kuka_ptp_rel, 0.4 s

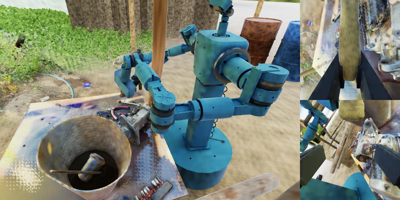R joints 146 -49 6 86 -19 40 -57, 443 -147 265, 5 98 -17, 64 -16 -75, 72. L joints -2 86 -6 -78 -91 66 71, 540 9 311, 14 -49 -86, -53 69 -48, 11. Camera 476 858 835, -9 -82 -56, -99 11 0

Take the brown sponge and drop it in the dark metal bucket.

R: PTP_REL {A1 -1.00, A2 -0.48, A3 1.75, A4 -0.33, A5 -1.67, A6 0.50, A7 1.22}
L: PTP_REL {A1 1.15, A2 -8.05, A3 -5.97, A4 6.11, A5 -3.65, A6 3.12, A7 1.48}
L: GRIP(0.0)
